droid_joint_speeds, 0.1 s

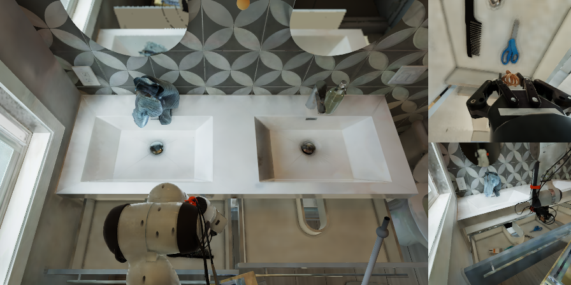R joints -2 30 -15 -156 23 188 56, 323 -195 -175, -4 -17 -99, 100 -8 -2, 42. Camera 86 -133 1098, 44 -11 -89, -25 -97 0

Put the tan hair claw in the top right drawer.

[-0.01, 0.01, 0.02, 0.01, 0.04, 0.00, -0.04, 0.98]
